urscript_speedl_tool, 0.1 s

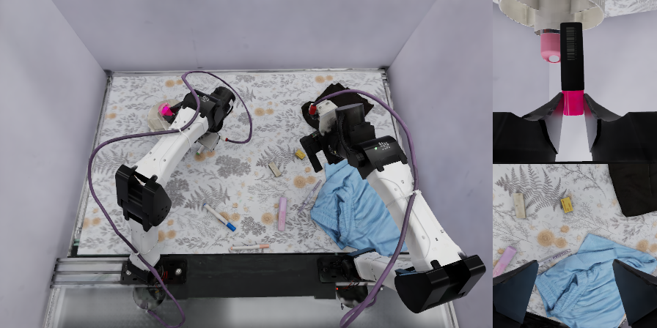R 220 705 318, -19 82 53, 86 -13 50, 93. L -233 691 430, -64 67 38, -47 5 -88, 25. Camera 896, -1 93 37, 100 1 0

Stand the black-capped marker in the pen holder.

speedl(in_tool([0.000, 0.000, 0.000, 0.00, 0.00, 0.00]), a=5) # right
rq_move(0) # right
speedl(in_tool([0.050, 0.001, 0.031, 0.00, 0.02, -0.02]), a=5) # left
rq_move(255) # left
